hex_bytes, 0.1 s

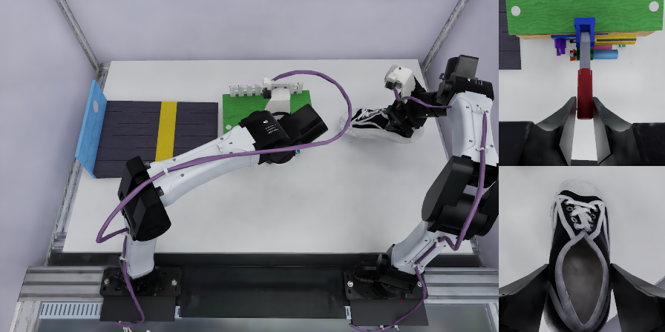R 363 770 567, -49 71 50, 56 -18 81, 67. L 43 749 470, -2 70 71, 100 -1 3, 19. Camera 955, -2 88 48, 100 2 0

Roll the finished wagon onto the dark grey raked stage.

81E7EE7F98338157D27C2800800800800800800CB0
